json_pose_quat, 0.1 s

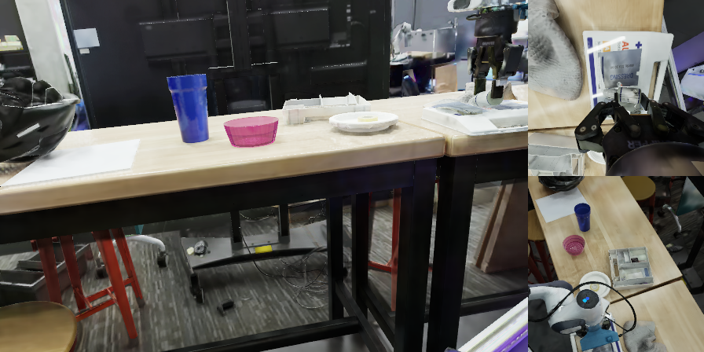R 329 -230 64, 1 0 -100, -88 48 -1, 52. Camera -78 578 173, 82 -48 -32, -53 -85 -8
{"arm": {"position": [0.329, -0.230, 0.064], "rotation": [0.003, -0.510, 0.860, -0.004], "gripper": 0.052}}

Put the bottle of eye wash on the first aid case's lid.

{"arm": {"position": [0.329, -0.229, 0.064], "rotation": [0.004, -0.509, 0.861, -0.004], "gripper": 0.018}}
